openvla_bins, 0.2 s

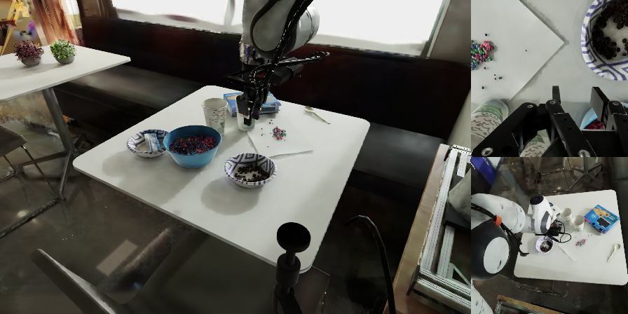R 48 -113 847, -4 80 60, -57 48 -67, 41. Camera 525, 0 -82 -57

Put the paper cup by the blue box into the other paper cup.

128 94 155 126 138 133 115
